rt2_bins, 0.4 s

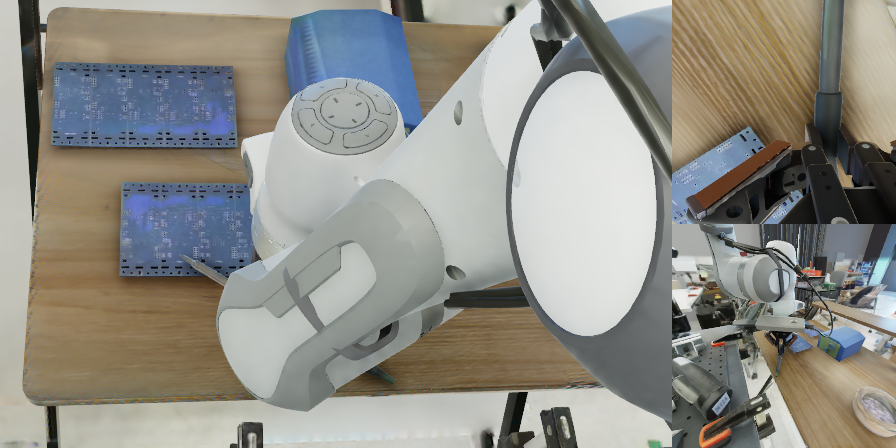R 490 109 16, -1 1 -100, -86 51 1, 18. Camera 151 217 859, 45 -17 -87, -6 -98 17

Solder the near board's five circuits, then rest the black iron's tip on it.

0 128 128 128 128 128 128 255
